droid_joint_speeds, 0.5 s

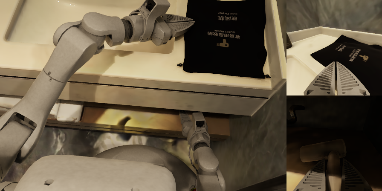R joints -63 -2 -1 -56 -2 19 7, 497 -194 43, 87 15 -47, 17 -99 0, 50. L joints 28 18 27 -116 -19 58 -24, 594 -131 468, 52 -75 -41, -82 -57 0, 2. Camera 21 -38 1111, 43 4 -90, 9 -100 0

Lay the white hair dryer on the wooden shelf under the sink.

[0.14, 0.00, -0.01, 0.32, 0.00, 0.17, -0.01, 0.92, 0.00, 0.00, 0.00, 0.00, 0.00, 0.00, 0.00, 0.98]
